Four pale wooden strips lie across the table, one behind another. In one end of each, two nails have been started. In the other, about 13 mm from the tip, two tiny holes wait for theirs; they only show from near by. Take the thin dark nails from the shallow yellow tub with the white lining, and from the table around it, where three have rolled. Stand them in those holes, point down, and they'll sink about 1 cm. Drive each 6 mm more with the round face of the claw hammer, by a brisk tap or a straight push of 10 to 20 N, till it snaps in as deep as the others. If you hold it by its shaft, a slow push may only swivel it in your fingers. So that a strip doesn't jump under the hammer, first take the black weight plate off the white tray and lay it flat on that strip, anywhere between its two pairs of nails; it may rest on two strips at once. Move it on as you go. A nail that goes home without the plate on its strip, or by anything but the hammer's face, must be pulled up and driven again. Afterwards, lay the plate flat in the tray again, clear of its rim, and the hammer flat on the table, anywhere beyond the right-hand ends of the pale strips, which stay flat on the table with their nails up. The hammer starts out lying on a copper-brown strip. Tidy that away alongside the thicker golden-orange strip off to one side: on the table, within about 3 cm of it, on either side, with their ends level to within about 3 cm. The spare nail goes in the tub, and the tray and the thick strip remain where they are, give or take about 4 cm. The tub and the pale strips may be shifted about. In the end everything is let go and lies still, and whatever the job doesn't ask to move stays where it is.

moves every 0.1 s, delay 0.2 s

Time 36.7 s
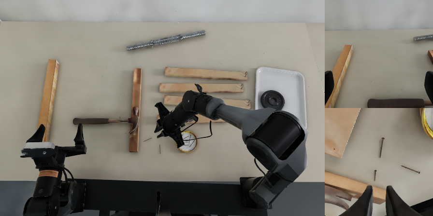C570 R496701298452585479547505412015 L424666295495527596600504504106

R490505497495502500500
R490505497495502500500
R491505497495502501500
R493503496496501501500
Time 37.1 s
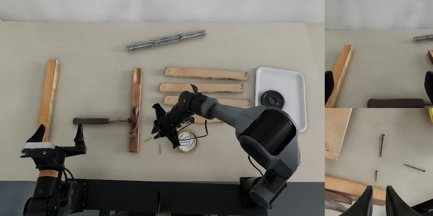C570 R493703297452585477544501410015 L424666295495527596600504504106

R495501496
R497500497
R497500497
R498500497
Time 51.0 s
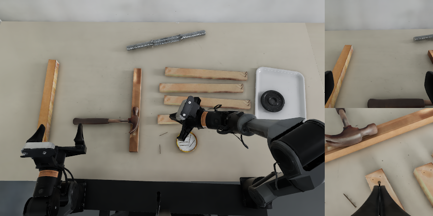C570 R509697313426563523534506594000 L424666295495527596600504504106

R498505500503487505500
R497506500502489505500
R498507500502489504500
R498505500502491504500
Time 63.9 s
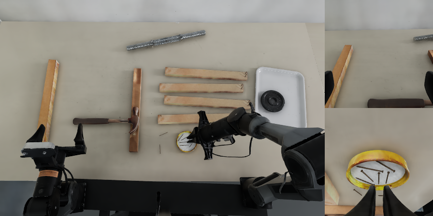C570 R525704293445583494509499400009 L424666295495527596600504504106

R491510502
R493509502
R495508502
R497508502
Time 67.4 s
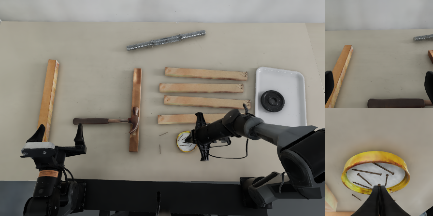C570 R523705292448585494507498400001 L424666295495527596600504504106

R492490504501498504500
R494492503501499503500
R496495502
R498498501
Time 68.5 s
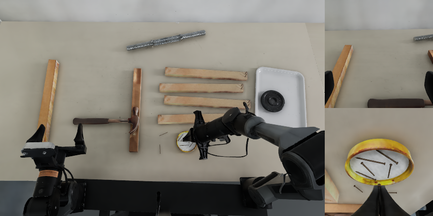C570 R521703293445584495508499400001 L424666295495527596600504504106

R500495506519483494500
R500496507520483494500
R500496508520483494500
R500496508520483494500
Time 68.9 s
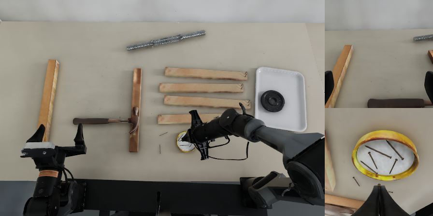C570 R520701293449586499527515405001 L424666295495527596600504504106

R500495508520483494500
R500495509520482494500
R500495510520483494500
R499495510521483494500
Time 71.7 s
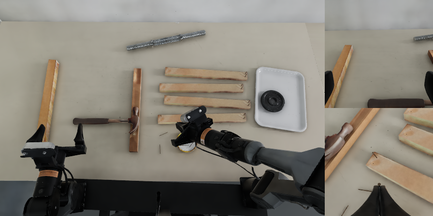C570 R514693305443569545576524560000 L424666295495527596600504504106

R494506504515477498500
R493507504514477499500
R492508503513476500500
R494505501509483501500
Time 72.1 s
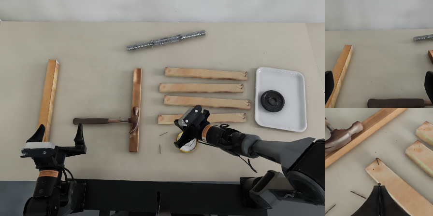C570 R512695308435564542561510579000 L424666295495527596600504504106

R492503501506487502500
R491502502505491503500
R491503503504492503500
R492504503504492503500
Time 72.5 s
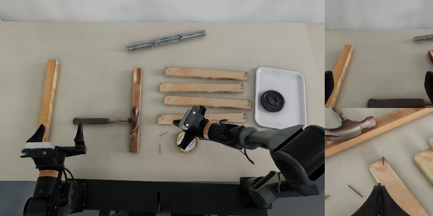C570 R511698308430562535548504588000 L424666295495527596600504504106

R492504504504492504500
R493502503504493504500
R494500502503495503500
R495498501502497503500
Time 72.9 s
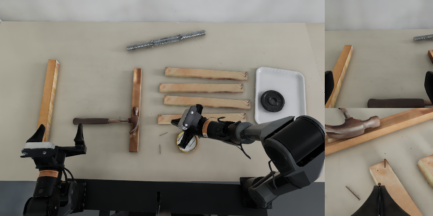C570 R510700309427560532541502591000 L424666295495527596600504504106

R496497500501498503500
R497498500500498503500
R497498500
R498498500
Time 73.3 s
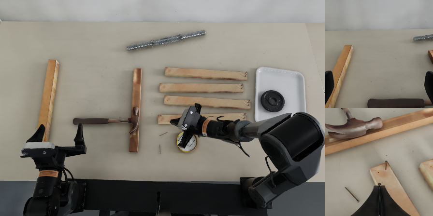C570 R509700309425559531539501592000 L424666295495527596600504504106

R498498500
hold
hold
hold
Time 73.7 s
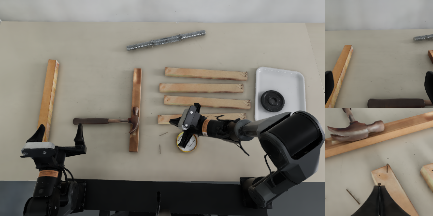C570 R508699309424557530538501593000 L424666295495527596600504504106

hold
R494502502
R489503504
R490503504
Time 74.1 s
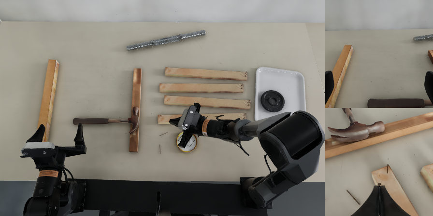C570 R508700310424557530538501593000 L424666295495527596600504504106

R490503504
R491504503
R491504503
R492504502
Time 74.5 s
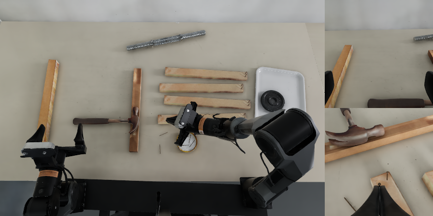C570 R504700311423557530537502593000 L424666295495527596600504504106

R492504502
R494504502
R495504502
R496504502
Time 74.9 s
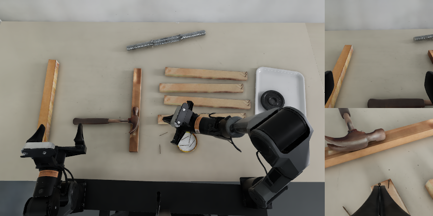C570 R501701312423556530537501593000 L424666295495527596600504504106

R497504501
R499504500
R500503499
R501503499
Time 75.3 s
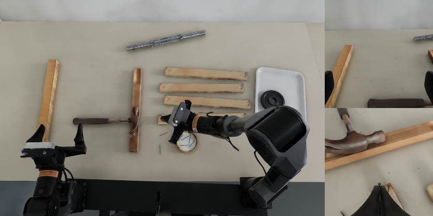C570 R500701313423556530537501593000 L424666295495527596600504504106

R501503499
R501503499
R501502499
hold
hold
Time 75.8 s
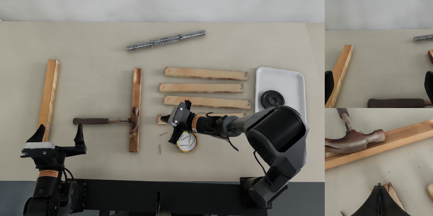C570 R500702313424557530538501593000 L424666295495527596600504504106

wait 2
R500501499
R500502499
R500503499
R500505499
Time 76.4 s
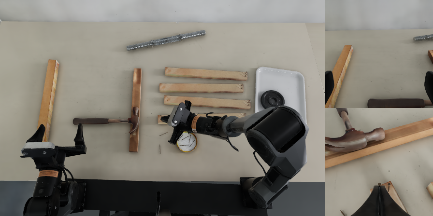C570 R500702313424558530538502592000 L424666295495527596600504504106

R500505499
R500504499
R500504499
R500504499
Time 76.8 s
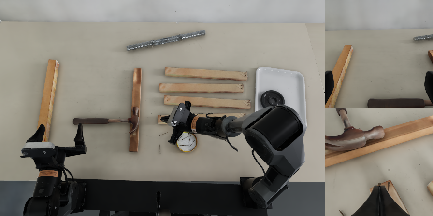C570 R500703313424558530538502592000 L424666295495527596600504504106

R500503499
hold
hold
hold
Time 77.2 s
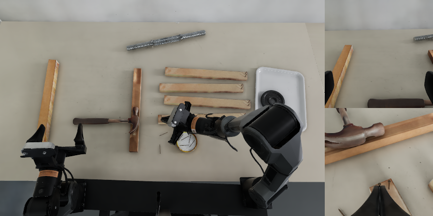C570 R501704313425558530538502592000 L424666295495527596600504504106

hold
hold
hold
hold
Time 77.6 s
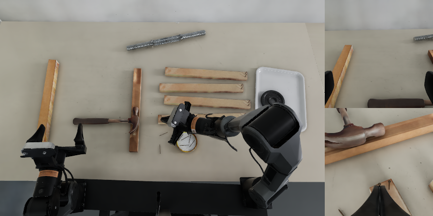C570 R500704313424558530538501592000 L424666295495527596600504504106

R501500499500501500514 L508502500498506505460
R501500499500501500509 L516503500496513510460
R501500499500500499505 L523505499493518513460
R501499499 L524505499492519515460
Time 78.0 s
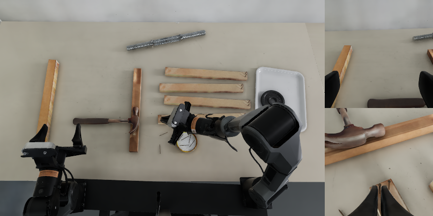C570 R501704313424558531539502592011 L426667295499528596600508499072

R503493498 L523505499491519515460
R505488498 L523505499491519516466
R508482497 L522505499491519515482
R509479496 L522505499492518516495
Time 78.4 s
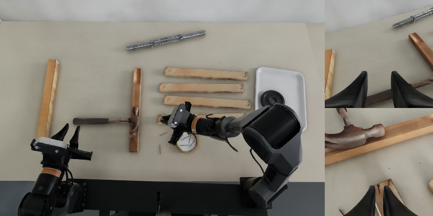C570 R501702312424557531538501592010 L434669295514538592594522476014

R517484500500504497500 L521505499492518516500
R523490503501507494500 L521505498492518516500
R528494506502510493500 L521505498492519516500
R530495508502511492500 L522506498493519516500
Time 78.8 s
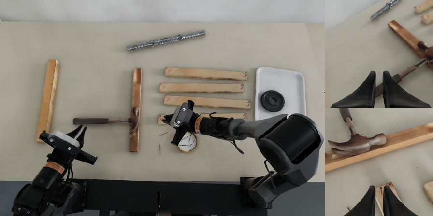C570 R504696311425558532539500592010 L441670295526549583582534455008

R531494510502512492500 L522506499493519516500
R531494510502512492500 L521506499494519517500
R531495509502512492500 L521505499495519517500
R531495509501512493500 L521506499495519517500
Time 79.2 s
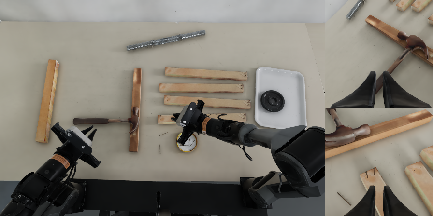C570 R512694313434563541549494587010 L448672294533561572564542436008

R531496509500513493500 L521506499496519516500
R531496508500513494500 L521506498496519516500
R531496508499513494500 L521506498497520516500
R532496507499513494500 L522507498497520516500
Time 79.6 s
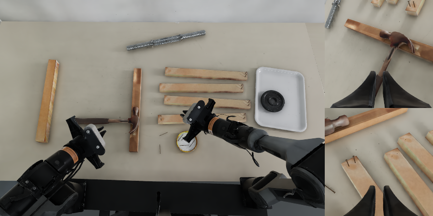C570 R521692315444566550559489580010 L455674294536570562540549422008

R531496507498513494500 L522507499498520517500
R531497507498513494500 L522507498498520516500
R530497506497513495500 L522507499499520516500
R530497506497513495500 L522508498499520516500
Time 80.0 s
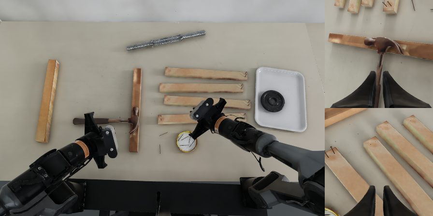C570 R530691317455570556568486572010 L462676294535578552513551415008

R529497506496513496500 L523508498500521516500
R528496506496512496500 L522508498500521516500
R527495507496512497500 L523508499501521516500
R526493508497513498500 L523508499501521516500
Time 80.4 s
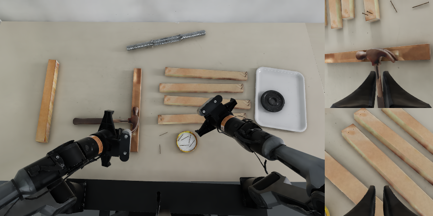C570 R539691318466574558576486563010 L470678294533584543484550415008

R525493509497513498500 L523509498502521516500
R524493509496513498500 L524509498502521515500
R523493509496513499500 L524510498503521515500
R523493508496513499500 L524510499503521515500
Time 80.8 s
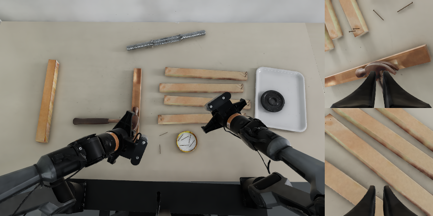C570 R547690320476578558583486554010 L478681294528589537456546423008

R523494507496513500500 L524510499504522515500
R523494507495513500500 L525510499504522515500
R522494507495513500500 L525510499504522514500
R522494507495512500500 L526510499504522514500
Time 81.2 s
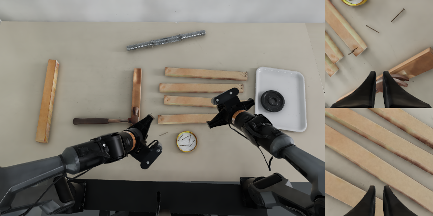C570 R554690321484581557589488543010 L487684294523591534433540438008

R521495507494512500500 L526511498505522514500
R521496506494512501500 L526511498505522514500
R521497505493511501500 L526512499506522514500
R521498505493511501500 L527512499506522514500
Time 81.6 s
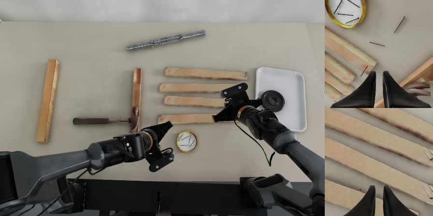C570 R560689323491584554594490532010 L497687293518593533415532458008

R520499504493511501500 L527512499506522514500
R519499504493511501500 L527512499506522514500
R519499504493511502500 L528512499507522514500
R520499504492511502500 L528513499507522514500
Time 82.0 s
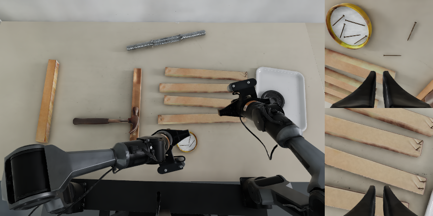C570 R566689324496587549597493521010 L507691293515593535404522483008

R518499504493511503500 L527513499507521513500
R516499504493509502500 L524511499507518511500
R513500503494508502500 L519509500506515510500
R511499502495506502500 L513509500505511508500
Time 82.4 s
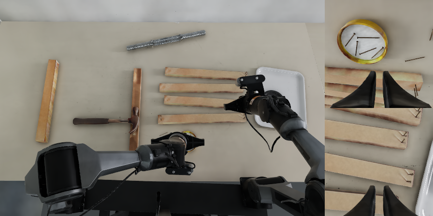C570 R572689325499590543599496510010 L517696293512592538401510507008

R509499502496505502500 L509509500504509507500
R508499502497504501500 L506509500503507506500
R507499502497503501500 L505508500502506505500
R506499502498503501500 L505506500502505504500
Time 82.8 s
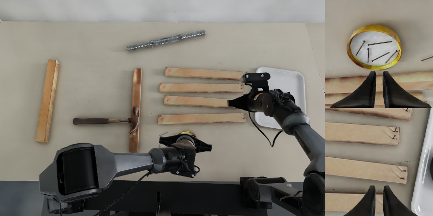C570 R574689326499592539600499505010 L522699293511591540402504518008

R506498502498503501500 L505506500502505504500
R506498502498503501500 L505506500503505504500
R505498501498503501500 L504505500502504503500
R504499501498502500500 L502503500502503503500
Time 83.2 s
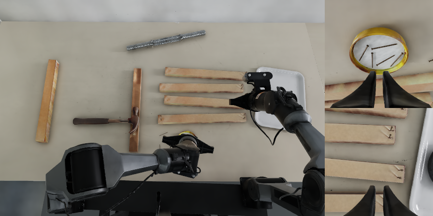C570 R576689326500593538600499502010 L524701293510591541403501523008

R502499501
R502499501
R502498501
R502498501
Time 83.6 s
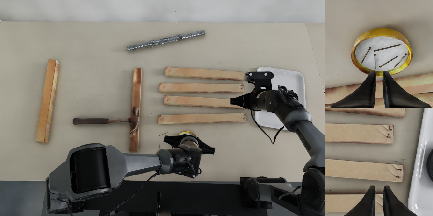C570 R576689326500593537600500501010 L525702294510590541403500524008

R502499501
hold
hold
hold
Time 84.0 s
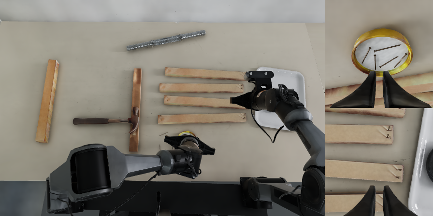C570 R576689326500593536600500501010 L524702293509590542403499525008

hold
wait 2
L502505502
L504510504
L504509504
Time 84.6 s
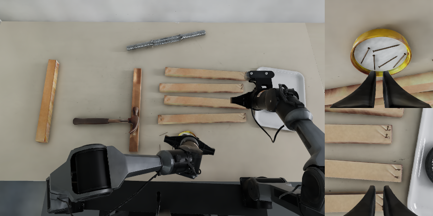C570 R576689326500593536600500501010 L524702293509590542403498525008

L505509505
L505507506
L506508506
L505506505
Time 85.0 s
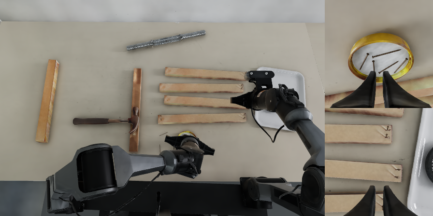C570 R577689326500593536600500501010 L525705294507590542404496526008

L504505504
L503505504
L502507503499499497500
L502508503499499497500
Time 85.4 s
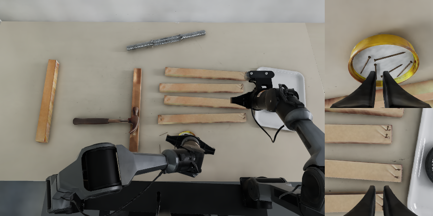C570 R577689326500593536600500501010 L525707295507590542404495526008

L501507502
L499505502
L498504501
L497503501
